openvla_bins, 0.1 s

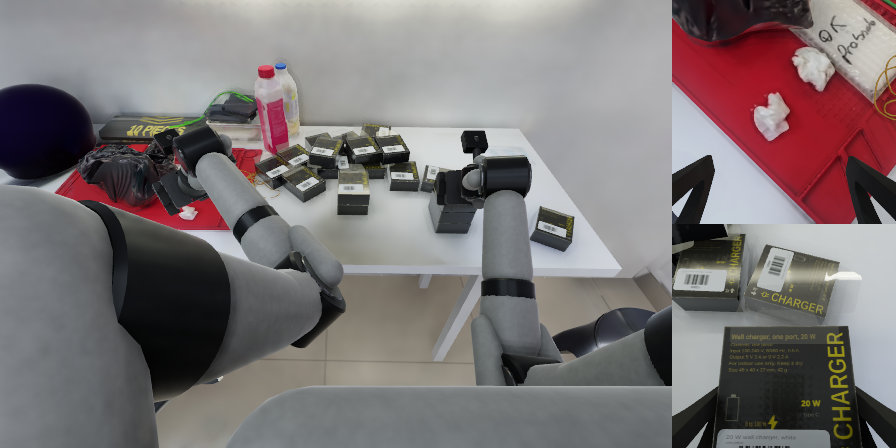R 265 -73 729, 0 -3 100, 100 1 0, 74. L -309 -63 711, -44 19 88, 75 -47 47, 84. Base. Camera 562, 0 -70 -72

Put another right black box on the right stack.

128 129 128 127 128 128 255 128 128 128 128 128 128 241 128 128 128
